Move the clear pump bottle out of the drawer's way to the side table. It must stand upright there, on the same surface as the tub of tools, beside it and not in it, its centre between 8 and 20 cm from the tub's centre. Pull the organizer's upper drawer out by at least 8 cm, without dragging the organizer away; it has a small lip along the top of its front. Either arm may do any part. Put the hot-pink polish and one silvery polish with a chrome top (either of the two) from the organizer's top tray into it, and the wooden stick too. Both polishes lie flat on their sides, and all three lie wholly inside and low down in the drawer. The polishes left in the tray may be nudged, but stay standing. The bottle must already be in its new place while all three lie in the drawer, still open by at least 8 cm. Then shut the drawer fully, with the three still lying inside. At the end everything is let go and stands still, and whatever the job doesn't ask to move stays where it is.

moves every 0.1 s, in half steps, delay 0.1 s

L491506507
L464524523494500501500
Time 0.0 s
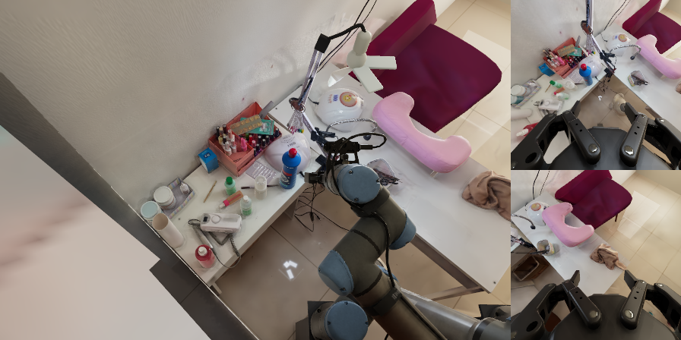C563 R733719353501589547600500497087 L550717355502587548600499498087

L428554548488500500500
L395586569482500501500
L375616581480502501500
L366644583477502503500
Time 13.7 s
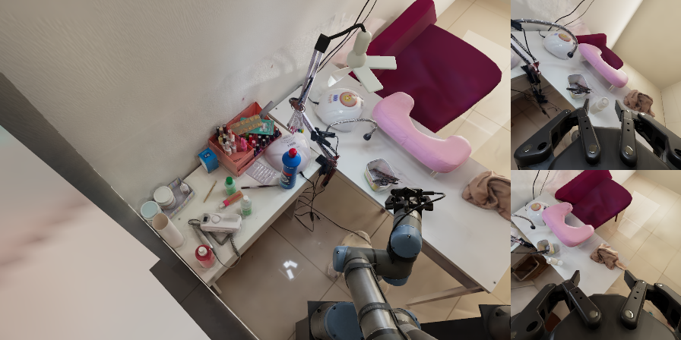C563 R733719353501589547600500497087 L629764363540557571590460482054

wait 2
L495500503498498498500
L480502513497490495500
L455502528493478491500
L429502542492464487500
L405502553491454480500
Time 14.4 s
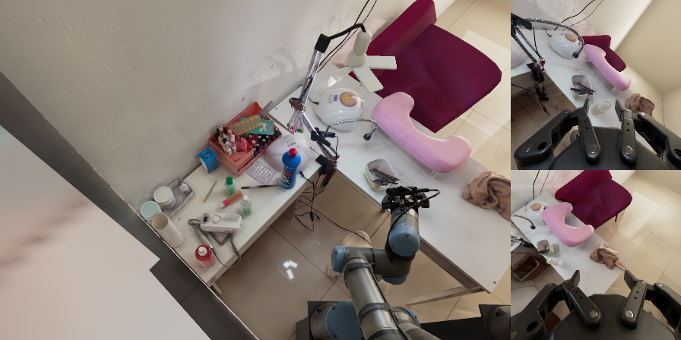C563 R733719353501589547600500497087 L623765367535558573589455494054

L384504558491444476500
L364504559490436472500
L346504554491428468500
L331502550493422465500
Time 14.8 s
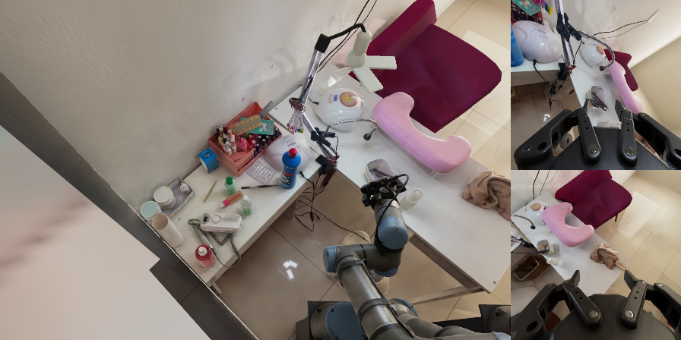C563 R733719353501589547600500497087 L599765377515559580575441529054

L320504540497420463500
L314502527501418464500
L312502513505418464500
L316500501507416465500
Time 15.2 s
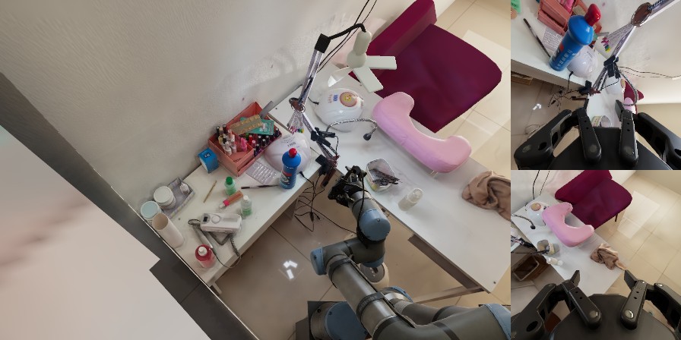C563 R733719353501589547600500497087 L571766382490559580542429557054

L320500490511420465500
L331498479515424468500
L343500469516430472500
L362500463516436476500
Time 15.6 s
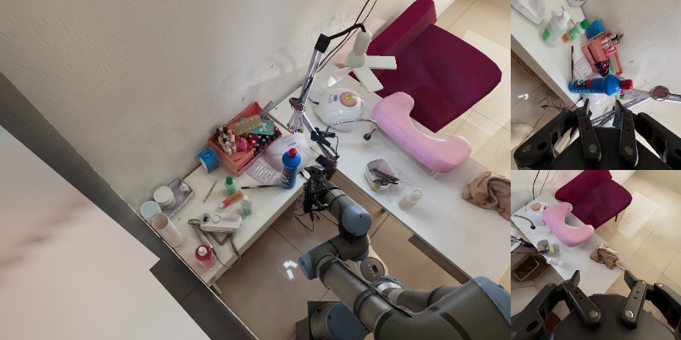C563 R733719353501589547600500497087 L539766380464558573495421561054

L380498464515446480500
L404498468514456484500
L429498473510466489500
L456498481507478493500
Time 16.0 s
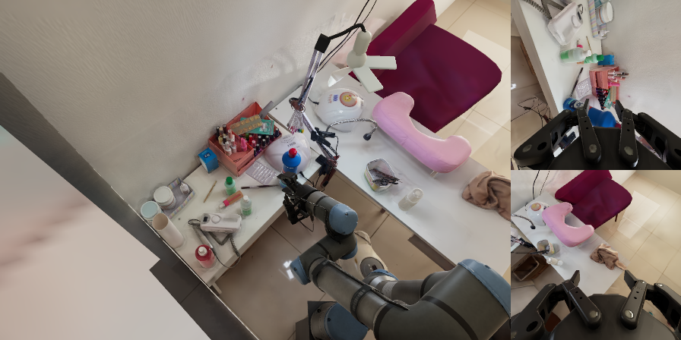C563 R733719353501589547600500497087 L517766373447558562464418545054

L481498493502492498500
L494502499
L500502500
hold
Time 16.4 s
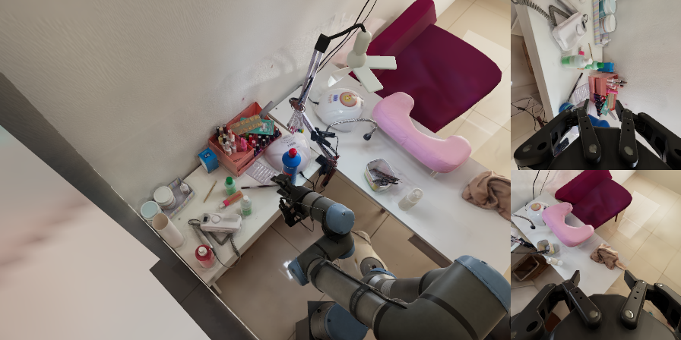C563 R733719353501589547600500497087 L514766372445557561462418543054

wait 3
L495498505
L481496519502498502500
L462496541505496505500
L442500562507494509500
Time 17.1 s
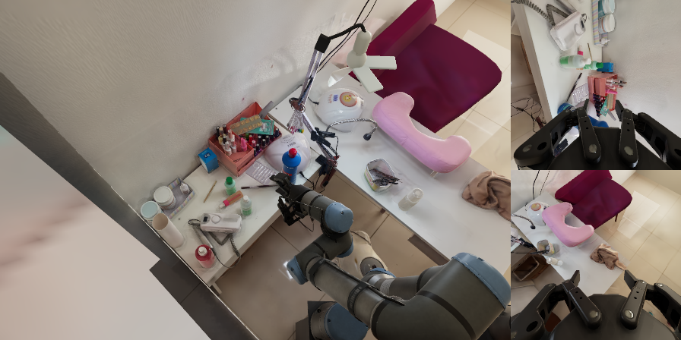C563 R733719353501589547600500497087 L511765375444556561463417542054

L430508579508492511500
L422520590510492514500
L420536593512490514500
L422554594512492514500
